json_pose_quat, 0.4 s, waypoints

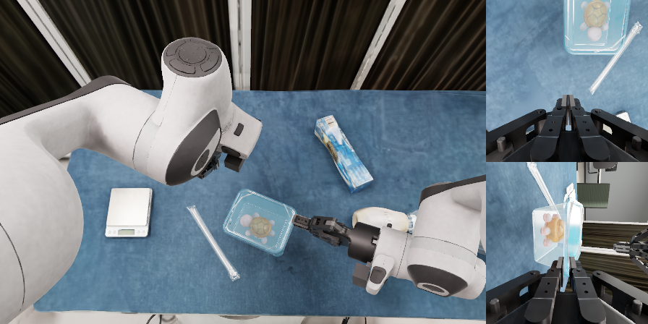R 359 -152 104, 39 88 -26, 9 25 96, 7. L 464 33 198, 1 2 -100, -91 41 0, 1. Camera 181 -35 855, 39 1 -92, -1 -100 -2
{"right": {"position": [0.359, -0.152, 0.104], "rotation": [0.130, 0.159, 0.779, 0.592], "gripper": 0.007}, "left": {"position": [0.464, 0.033, 0.198], "rotation": [0.012, -0.543, 0.840, 0.005], "gripper": 0.001}}

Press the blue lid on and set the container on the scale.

{"right": {"position": [0.380, -0.082, 0.124], "rotation": [0.133, 0.174, 0.779, 0.587], "gripper": 0.000}, "left": {"position": [0.484, 0.075, 0.234], "rotation": [-0.004, -0.540, 0.842, 0.000], "gripper": 0.000}}
